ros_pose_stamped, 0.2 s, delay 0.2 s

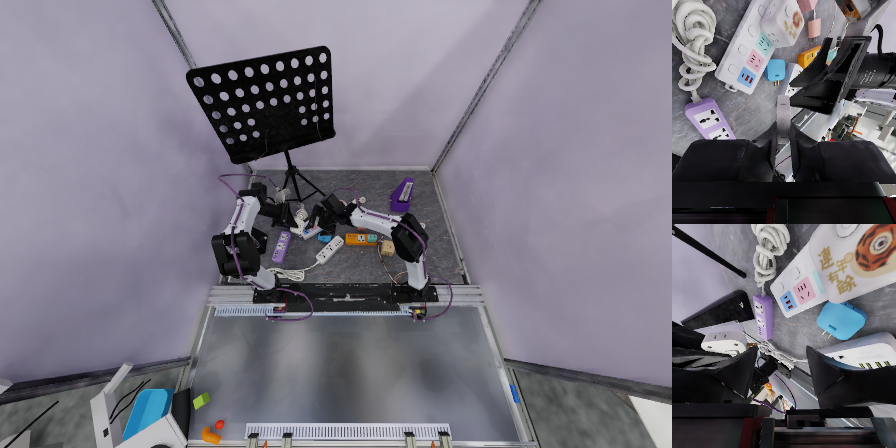R 274 139 116, 21 63 -75, -7 -75 -65, 79. L 270 222 170, 13 -70 -70, -23 -71 67, 16. Camera -151 35 941, 48 0 -88, 0 -100 -1
right_pose: {position: {x: 0.2742, y: 0.1394, z: 0.1155}, orientation: {x: -0.933, y: 0.070, z: -0.086, w: 0.344}}
right_gripper: {position: 0.0793}
left_pose: {position: {x: 0.2697, y: 0.2224, z: 0.1701}, orientation: {x: 0.918, y: -0.080, z: 0.105, w: 0.374}}
left_gripper: {position: 0.0161}

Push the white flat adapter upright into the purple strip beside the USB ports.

right_pose: {position: {x: 0.2678, y: 0.1193, z: 0.1254}, orientation: {x: -0.938, y: 0.076, z: -0.083, w: 0.327}}
right_gripper: {position: 0.0787}
left_pose: {position: {x: 0.2706, y: 0.2296, z: 0.1639}, orientation: {x: 0.922, y: -0.086, z: 0.109, w: 0.361}}
left_gripper: {position: 0.0008}
